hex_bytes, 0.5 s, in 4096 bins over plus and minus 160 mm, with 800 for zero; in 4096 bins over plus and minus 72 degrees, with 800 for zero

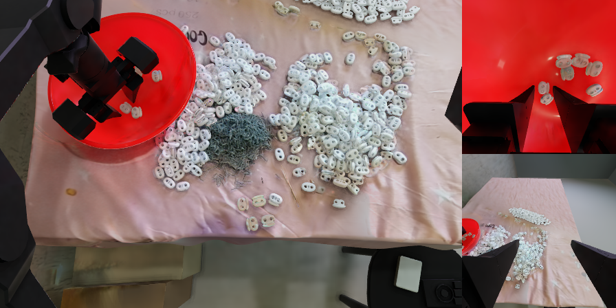R 244 269 163, 0 63 78, 100 0 0, 86. L -235 536 250, -1 100 0, 65 1 76, 30. Camera 555, -7 96 28, 100 7 0

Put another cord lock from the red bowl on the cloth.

8008008008008008000007FE80180B800800800E71
